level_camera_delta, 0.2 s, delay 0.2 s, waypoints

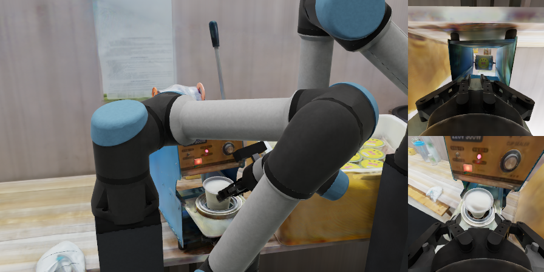R 76 606 1048, -47 68 56, 77 0 64, 85. L 44 720 1087, -18 -4 98, -98 0 -18, 27. Camera 846, 0 39 92, 100 0 0

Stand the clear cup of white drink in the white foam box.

R473531534500500500501 L501499500500500500499
